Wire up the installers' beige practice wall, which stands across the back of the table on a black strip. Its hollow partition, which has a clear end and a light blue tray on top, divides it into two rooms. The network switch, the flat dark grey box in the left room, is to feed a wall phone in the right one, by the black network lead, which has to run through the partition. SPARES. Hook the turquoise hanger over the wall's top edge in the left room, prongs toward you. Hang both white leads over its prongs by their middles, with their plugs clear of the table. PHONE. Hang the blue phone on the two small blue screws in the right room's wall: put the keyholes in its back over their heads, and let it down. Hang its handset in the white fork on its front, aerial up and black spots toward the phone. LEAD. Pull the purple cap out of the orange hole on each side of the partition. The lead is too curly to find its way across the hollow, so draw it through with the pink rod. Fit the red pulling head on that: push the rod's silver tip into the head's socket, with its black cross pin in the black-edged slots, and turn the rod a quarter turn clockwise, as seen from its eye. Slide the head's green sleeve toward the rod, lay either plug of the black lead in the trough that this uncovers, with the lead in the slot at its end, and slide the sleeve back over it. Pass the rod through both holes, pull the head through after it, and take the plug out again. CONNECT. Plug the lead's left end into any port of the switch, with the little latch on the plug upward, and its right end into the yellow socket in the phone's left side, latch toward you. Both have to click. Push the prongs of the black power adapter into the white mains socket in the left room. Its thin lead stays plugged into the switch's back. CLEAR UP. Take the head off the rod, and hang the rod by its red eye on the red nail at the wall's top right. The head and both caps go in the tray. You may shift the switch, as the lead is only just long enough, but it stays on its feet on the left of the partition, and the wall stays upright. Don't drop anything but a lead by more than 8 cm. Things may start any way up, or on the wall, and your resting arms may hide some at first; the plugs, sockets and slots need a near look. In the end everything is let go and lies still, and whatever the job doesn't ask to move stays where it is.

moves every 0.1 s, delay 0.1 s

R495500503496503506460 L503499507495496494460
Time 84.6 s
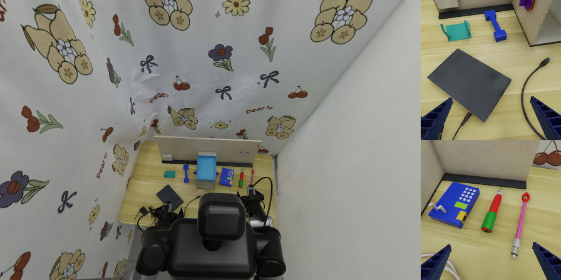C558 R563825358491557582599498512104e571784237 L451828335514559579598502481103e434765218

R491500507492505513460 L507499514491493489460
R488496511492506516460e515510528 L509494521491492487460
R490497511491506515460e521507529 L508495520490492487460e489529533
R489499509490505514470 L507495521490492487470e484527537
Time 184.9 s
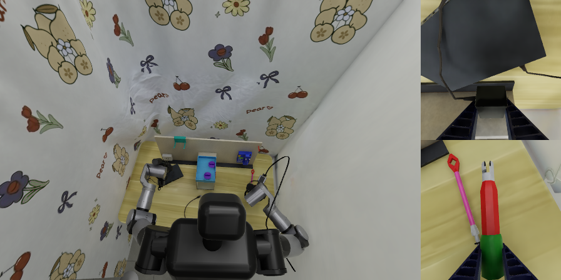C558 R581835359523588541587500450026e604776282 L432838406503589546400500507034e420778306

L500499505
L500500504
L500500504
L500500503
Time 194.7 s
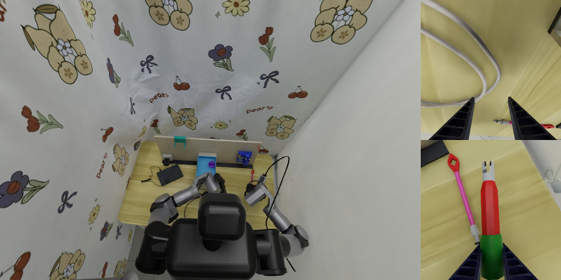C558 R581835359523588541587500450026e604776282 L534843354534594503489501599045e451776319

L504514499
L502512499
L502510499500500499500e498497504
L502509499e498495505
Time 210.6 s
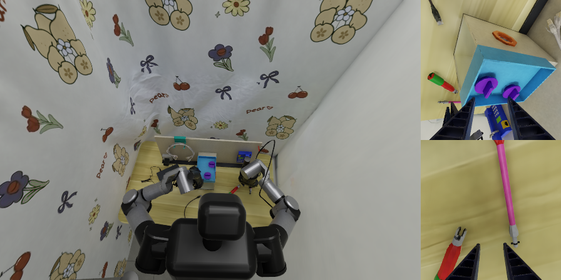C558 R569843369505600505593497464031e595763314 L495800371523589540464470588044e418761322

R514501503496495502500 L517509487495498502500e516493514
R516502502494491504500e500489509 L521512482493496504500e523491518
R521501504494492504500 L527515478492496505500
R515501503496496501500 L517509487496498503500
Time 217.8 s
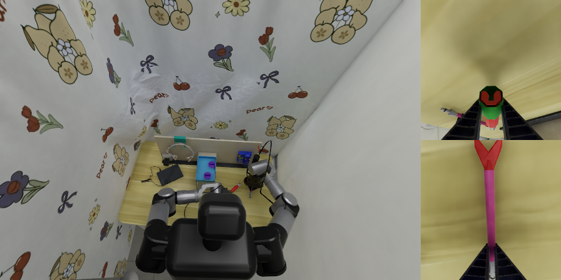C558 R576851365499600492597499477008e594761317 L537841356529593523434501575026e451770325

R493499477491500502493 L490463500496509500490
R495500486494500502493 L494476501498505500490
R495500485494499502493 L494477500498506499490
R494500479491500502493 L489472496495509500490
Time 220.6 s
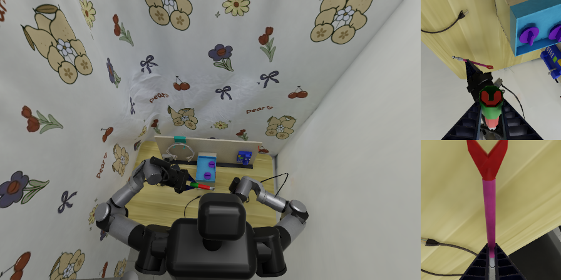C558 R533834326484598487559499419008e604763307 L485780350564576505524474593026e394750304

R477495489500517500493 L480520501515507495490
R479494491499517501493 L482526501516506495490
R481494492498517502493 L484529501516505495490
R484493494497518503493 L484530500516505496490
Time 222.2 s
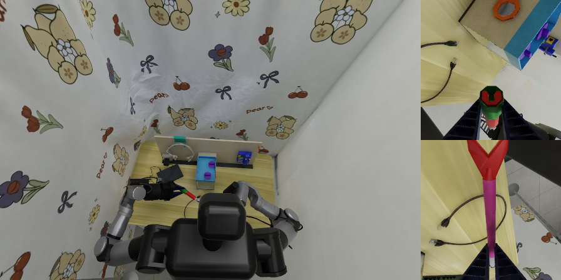C558 R509818319459589481467465412008e597774300 L470804351578557526534426559026e396767272

R493478499487513505493e505494503
R501476500487512505493
R505475499487511505493
R505484500492507503493
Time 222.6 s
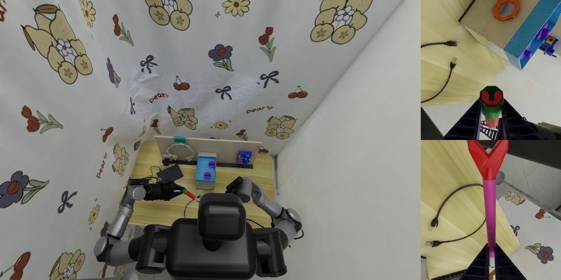C558 R507809318448581472455447428008e598773300 L470804351578557526534426559026e396768272

R504487501493505503493
R504485499492506504493
R504486501493506503493e510493498
R502491501496503502493e507493501
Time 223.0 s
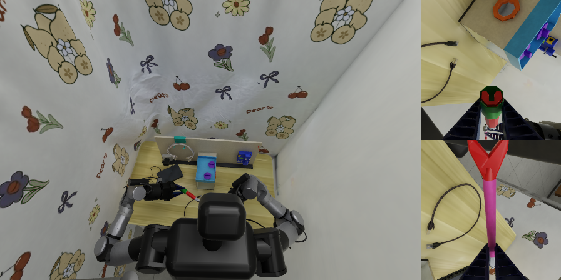C558 R509803318442575468452437439009e601772299 L470804351578557526533426559026e396768272

R497496504
R494497505499501501493
R493497504
R494498504
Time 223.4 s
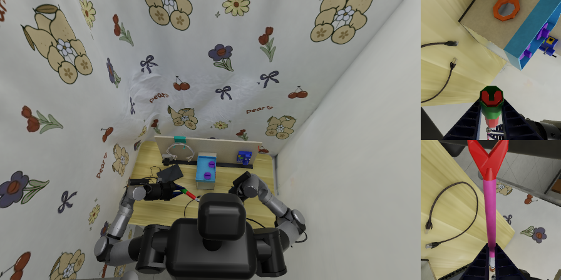C558 R508801319440573467452435442009e601771300 L470804351578557526533426559026e396768272

R494498503499500501493
R494498504
R494497503499501501493
R495497502
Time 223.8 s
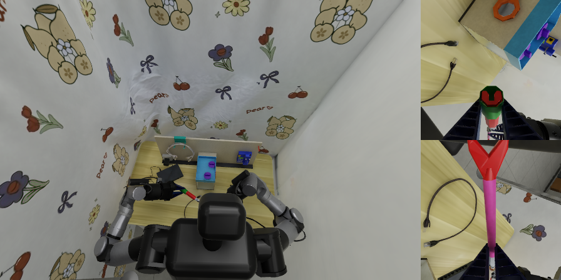C558 R506801321440573467452434443009e600771301 L470804351578557526533426559026e396768272

R497498501
R498499501
hold
R498499500
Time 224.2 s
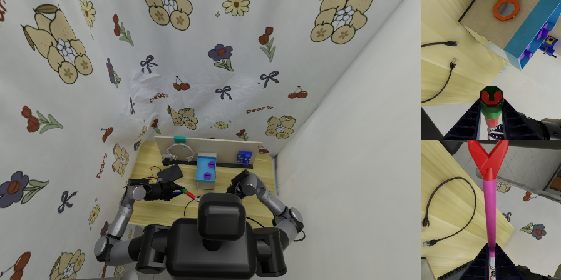C558 R506801321439572467452433443009e599771302 L470804351578557526533426559026e396768272

hold
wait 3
R499499502499499499493
R497498503
R497498504500499498493
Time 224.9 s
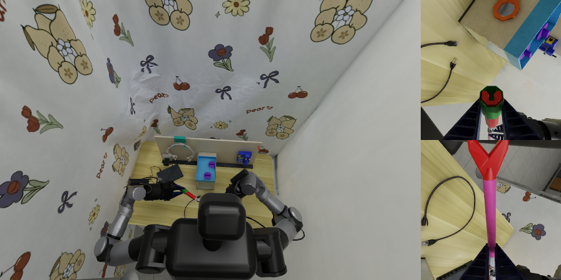C558 R505800322440572466452433443009e599771303 L470804351578557526533426559026e396768272

R498499502
R498499503500499498493
R498499503
R497499504500499498493e498491512
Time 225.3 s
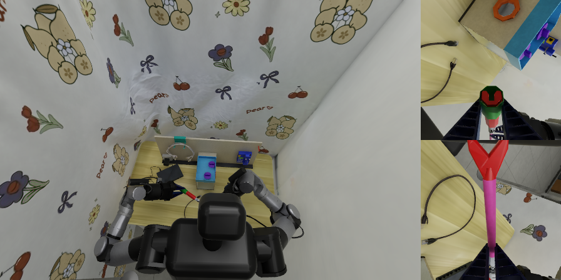C558 R504800323442574466451434443009e597770306 L470804351578557526533426559026e396768272

R498500502e500491510
R498500503
R497500503499500499493
R497500503
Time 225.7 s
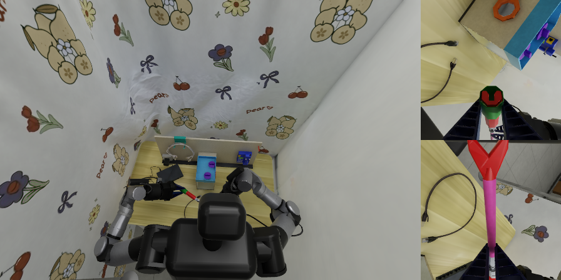C558 R503799324443575465450435442009e596768309 L470804351578557526533426559026e396768272

R497501502
R497501502
R497501503
R497501504 L501500499
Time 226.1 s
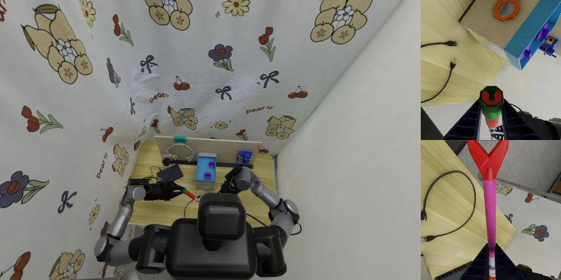C558 R501799325443574465450435443009e595767311 L470804351578557526533426559026e396768272

R496501504 L502500498
R496501503 L503500497
R497501502e500496505 L503500498
R497501503e500495505 L503500498
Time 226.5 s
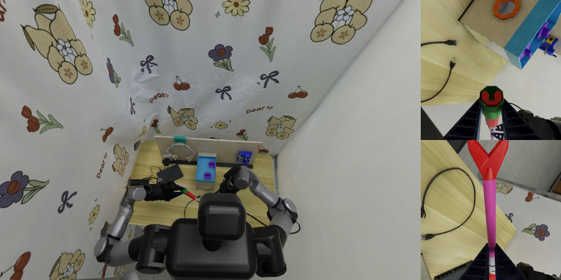C558 R499800326443574465450435443009e593767312 L470804351578557527533426559026e396768272

R497501503 L503500498
R497501503 L504500497
R497500503 L504500497
R497500503 L504500497
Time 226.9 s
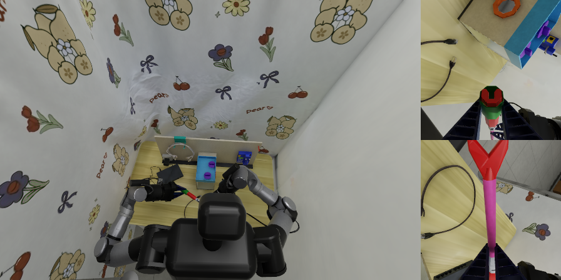C558 R498800327444575464450435443009e592766313 L471804350578557527533426559026e396768271

R496500504 L504500497
R495501504 L504500496
R496501503 L503500497
R497501503 L504500497
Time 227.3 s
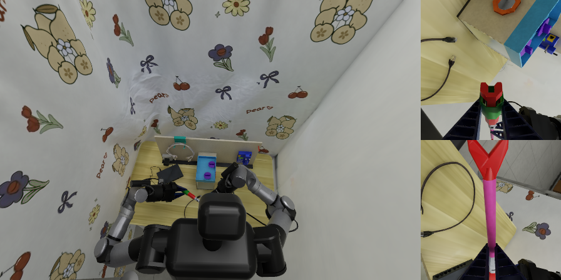C558 R497800328444575464450435443009e591766315 L472803349578557527533426559026e396768271

R496500504 L504500497
R495500504 L505500496
R497501503 L504500497
R497501503 L502500498
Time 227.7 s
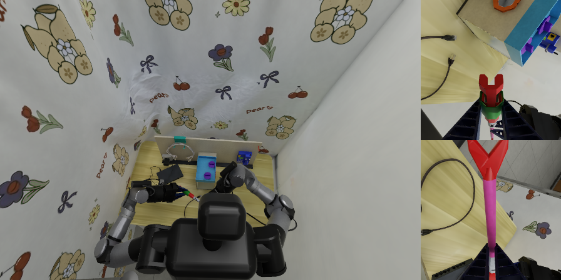C558 R495800329444575464450435443009e589766316 L473803349578557527533426559026e396768270

R496501504
R495500504
R497500503
R497500503
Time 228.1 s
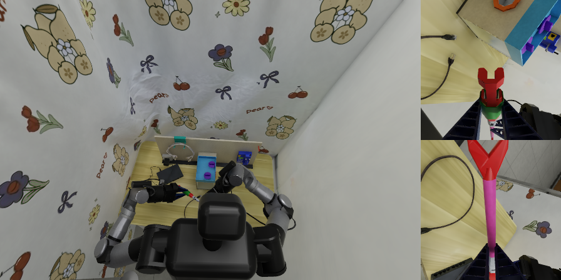C558 R494800330444575464450435443009e588766316 L474803348578557527533426559026e396768270

R496501504
R496501504
R496501504
R496501504
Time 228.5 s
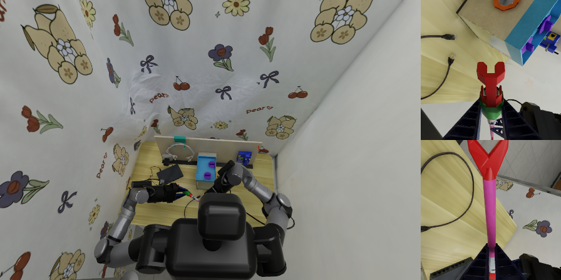C558 R492801331444574464450435443009e587766317 L474803348578557527533426559026e396768270

R496501504
R500500500 L500500500
R500500500 L500500500
hold
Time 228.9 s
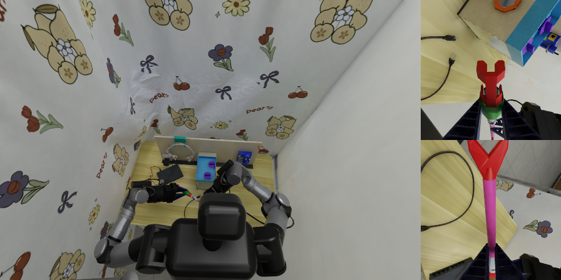C558 R492801332444575464450435443009e586766318 L473804348578557527533426559026e396768270

hold
hold
R499500501495500503493 L500500501505499497490
R499500500491501505493 L500499501510498494490
R499499500490502506493 L500500500510498492490
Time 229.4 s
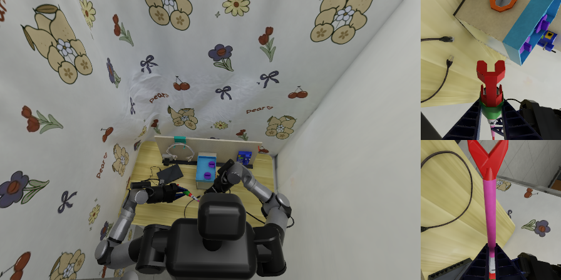C558 R492801332442572461452432445009e586767317 L473804349579553530531422555026e398770268

R499499500491502507493 L500499500510498492490
R499499500490501508493 L500499500510498491490
R499499500490501507493 L500500500510498491490
R499499500490502507493 L500500500510498492490
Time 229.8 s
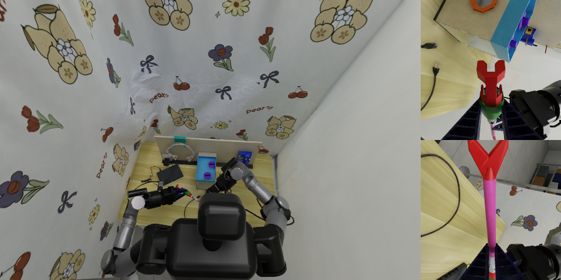C558 R492801332435560454458421456009e585769315 L473803349584538539521411542026e404775260

R499499500490502507493 L500499500510498492490
R499499500490501507493 L500500500510498491490
R499499500490501507493 L500500500510498491490
R499499499490502507493 L500500499510499492490
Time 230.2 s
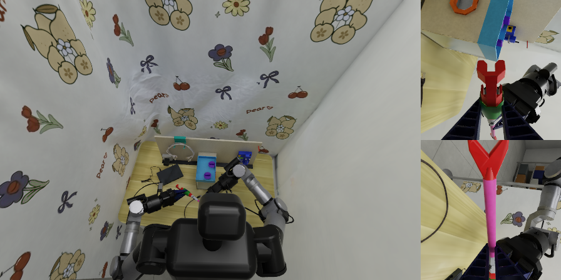C558 R492801332429547448465412468009e583772313 L473803349587521546509404527026e413781255

R499499499490502507493 L500500499510499492490
R499499500490501508493 L500500500510499492490
R499499501490501508493 L500500500510499492490
R499499501490502507493 L500500500510499492490
